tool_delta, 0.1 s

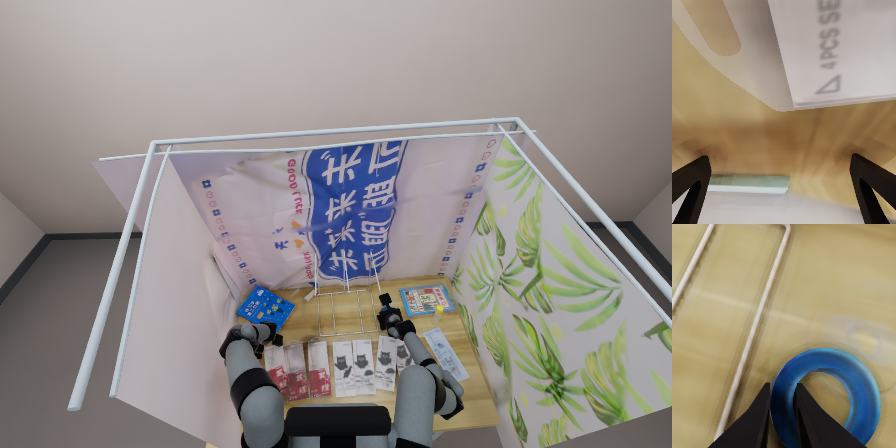R 173 1300 646, -24 75 62, 94 2 34, 16. L -392 1302 509, -45 89 -3, 9 1 -100, 89. Camera 1316, -2 74 68, 100 3 0

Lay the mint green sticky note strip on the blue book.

R500500500500500500495 L488499493498500498494
